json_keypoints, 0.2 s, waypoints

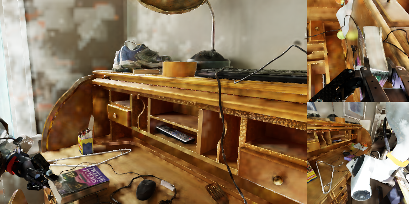R 508 -26 76, 34 -90 -28, -9 26 -96, 26. Camera 232 -658 461, 77 61 -18, 62 -79 1
{"arm": {"points": [467.4, 82.1, 109.0, 510.2, -31.8, 97.9, 505.8, -19.8, 53.6]}}

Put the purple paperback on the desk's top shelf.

{"arm": {"points": [466.3, 81.6, 120.6, 505.0, -30.5, 99.2, 503.2, -25.5, 79.7]}}
